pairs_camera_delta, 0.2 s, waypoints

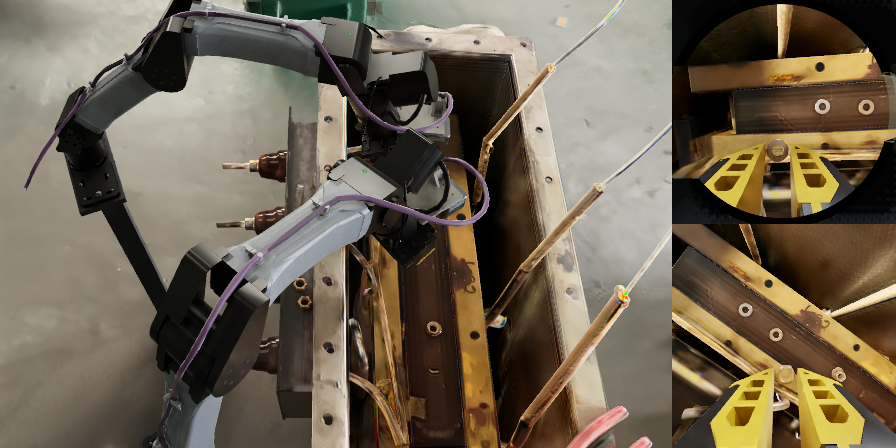R 113 25 1024, 36 28 89, 58 68 -44, 18. L 101 -110 1131, 36 48 80, -5 87 -49, 21. Camera 1702, 0 -51 -86

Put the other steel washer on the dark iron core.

R: position x=+10 y=-4 z=+31 rotation rx=+2.3 ry=-0.8 rz=-2.4 grip=-18 | L: position x=+28 y=+8 z=+7 rotation rx=-1.3 ry=+5.1 rz=-1.9 grip=-21
